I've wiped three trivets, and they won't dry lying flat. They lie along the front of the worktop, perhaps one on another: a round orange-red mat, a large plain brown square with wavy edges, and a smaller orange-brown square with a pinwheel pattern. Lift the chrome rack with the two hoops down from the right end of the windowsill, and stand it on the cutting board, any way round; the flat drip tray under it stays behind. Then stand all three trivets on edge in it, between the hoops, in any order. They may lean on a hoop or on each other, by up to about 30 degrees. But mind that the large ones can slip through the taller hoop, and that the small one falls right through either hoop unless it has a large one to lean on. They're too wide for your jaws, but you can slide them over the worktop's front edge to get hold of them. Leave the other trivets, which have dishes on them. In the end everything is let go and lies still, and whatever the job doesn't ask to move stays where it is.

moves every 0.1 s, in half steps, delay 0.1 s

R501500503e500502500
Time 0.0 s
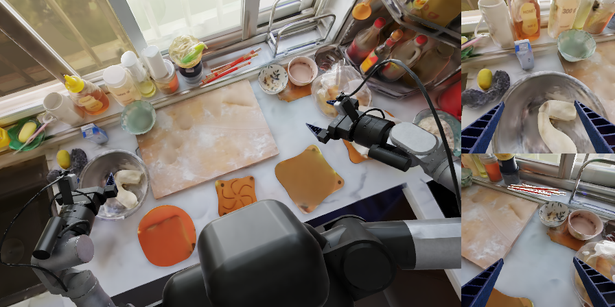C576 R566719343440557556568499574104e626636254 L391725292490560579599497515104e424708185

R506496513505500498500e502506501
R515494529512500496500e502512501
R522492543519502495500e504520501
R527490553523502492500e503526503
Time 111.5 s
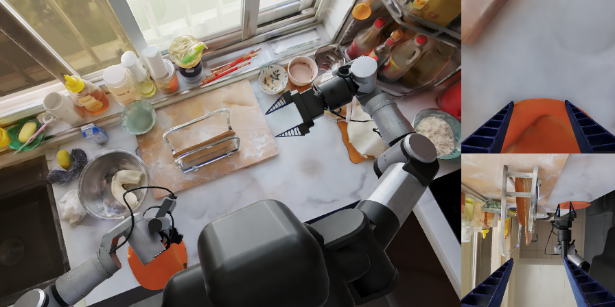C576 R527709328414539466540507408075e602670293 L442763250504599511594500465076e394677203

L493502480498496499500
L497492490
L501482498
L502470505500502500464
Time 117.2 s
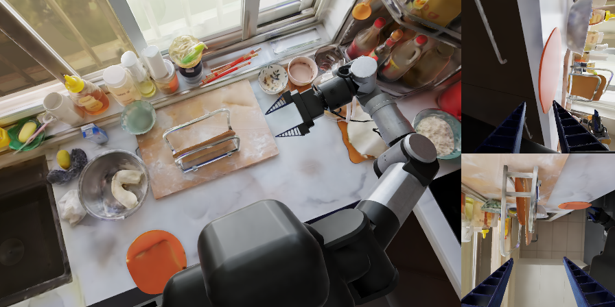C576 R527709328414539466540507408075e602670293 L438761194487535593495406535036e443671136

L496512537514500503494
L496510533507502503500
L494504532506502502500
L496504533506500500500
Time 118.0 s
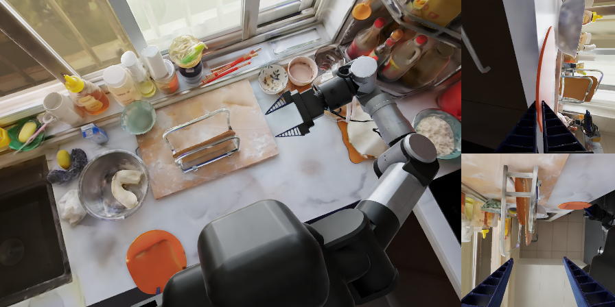C576 R527709328414539466540507408075e602670293 L437763204487525596496403525009e444680140

L501502498500500500492
L501502498500500500492
L501482498506500500492
L500464500515500501492
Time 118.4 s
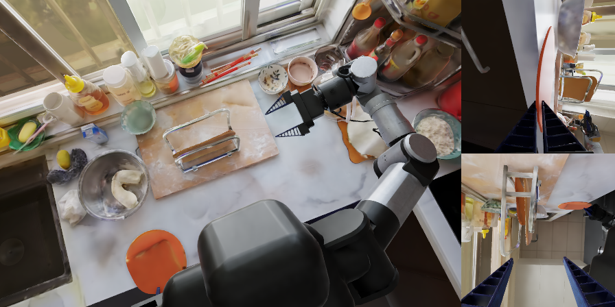C576 R527709328414539466540507408075e602670293 L437762204487524596497403524008e444680140

L501454498518500503493
L501452498518500505495
L501472498510500502500e515496495
L500490500e512498496
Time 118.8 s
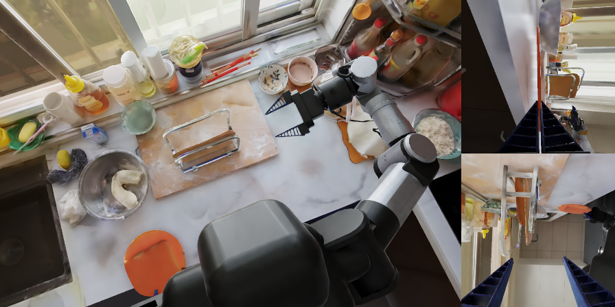C576 R527709328414539466540507408075e602670293 L437754204487513598498401513004e445680139

L496498499
hold
hold
hold
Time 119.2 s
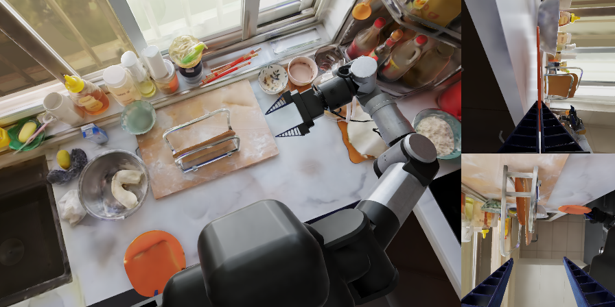C576 R527709328414539466540507408075e602670293 L437753203487512598498401512004e446680139

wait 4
L503462527506504500497
L505424553515508499497
L501414571517508496497
L497422576513506494497
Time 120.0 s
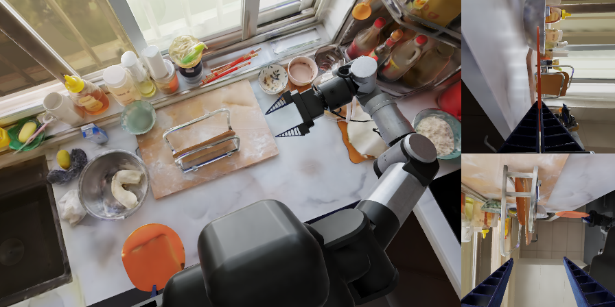C576 R527709328414539466540507408075e602670293 L437744211490506599498400506004e443675137

L492426583510504491497
L490432586504504489497
L490442577502504490497
L490454565502502490497
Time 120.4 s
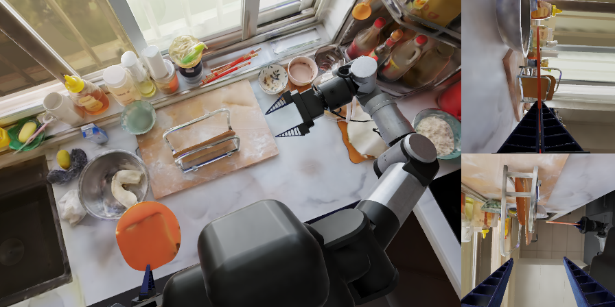C576 R527709328414539466540507408075e602670293 L435730227493502600491400501004e437667137

L490462560499502491497
L496476537
L495476536498502493497
L489474551495500490497
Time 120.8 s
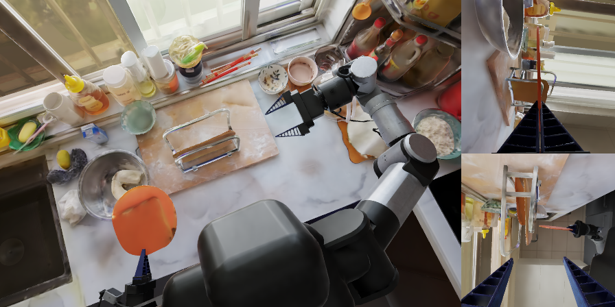C576 R527709328414539466540507408075e602670293 L433724238494503600486401502004e432664137

L488462564497502490497
L495476536498502495497
L494476538498502495497
L486476553494500489497
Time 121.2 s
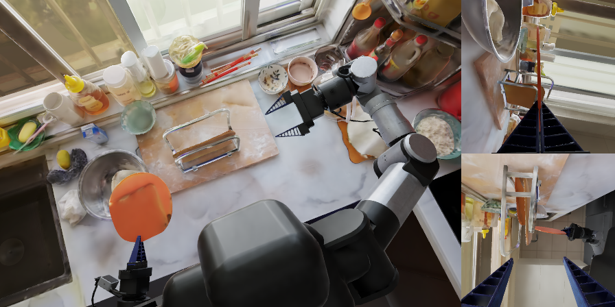C576 R527709328414539466540507408075e602670293 L430719248494507600480402505004e429662138

L486464565494502489497
L496476539496502494497
L494476538496502494497
L484478552490502488497
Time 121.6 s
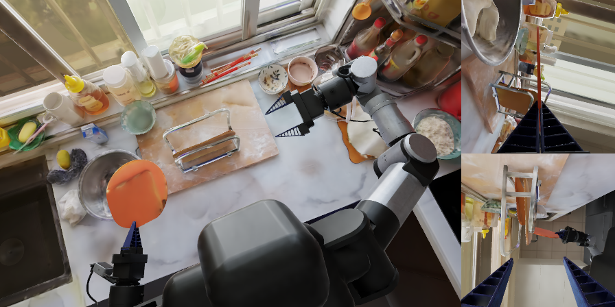C576 R527709328414539466540507408075e602670293 L427715258495512599473404510004e426661140

L485466567490504488497
L493476540496504494497
L491474539494502493497
L484480552485502488497
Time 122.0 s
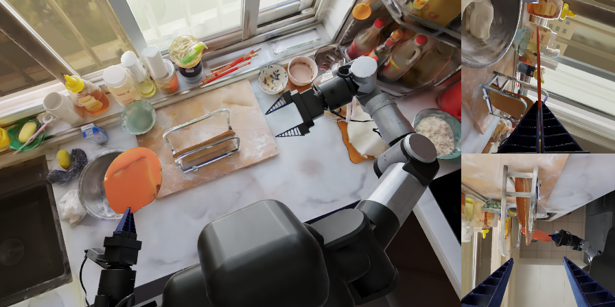C576 R527709328414539466540507408075e602670293 L424711268497520598465408518004e423663142

L483462566488504487497
L489476539494502493497
L488472538491504495497
L483480551480506486497
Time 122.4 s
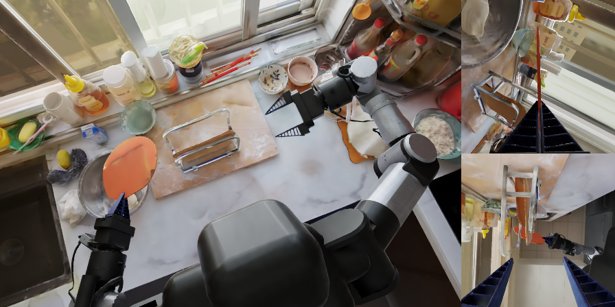C576 R527709328414539466540507408075e602670293 L421707277501530595458414527004e421671146

L481466555486504491497
L479472550482506491497
L477474555473508486497
L474472552471510487497
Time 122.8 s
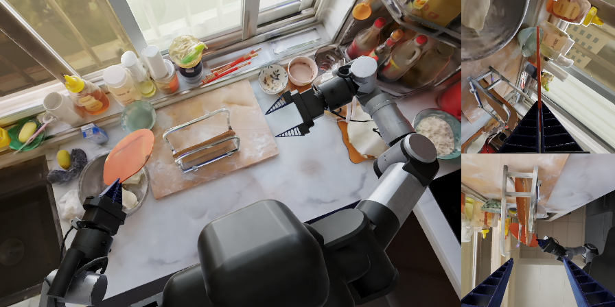C576 R527709328414539466540507408075e602670293 L418703288509544589449425542004e410674158

L475474544472512489497e427438585
L474480535470510489497e446444580
L477480527471510487497
L478482519470514489497
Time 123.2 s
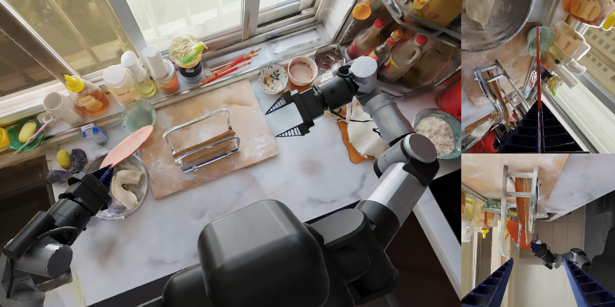C576 R527709328414539466540507408075e602670293 L414698296522561576446443562004e394661176

L480486514469514490497
L480486507471514491497
L485486501470514489497
L489486496470514489497
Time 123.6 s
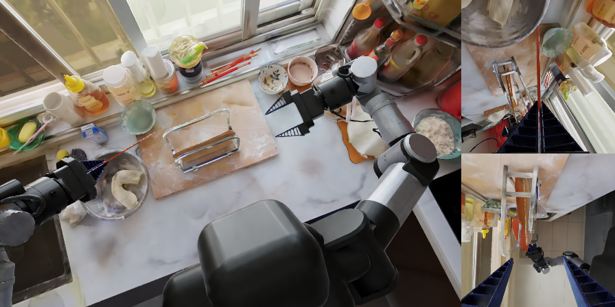C576 R527709328414539466540507408075e602670293 L411696297536574557450464579004e389654192

L493488491472516489497
L495490492478514491497
L496492494483510494497
L497494490485510494497
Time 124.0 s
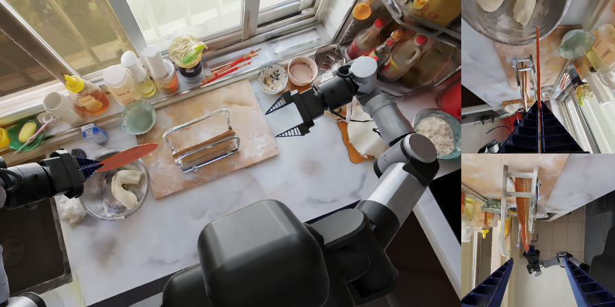C576 R527709328414539466540507408075e602670293 L409694294546580537457483589004e389654206

L497496490487510495497
L497498497493504497497
hold
hold
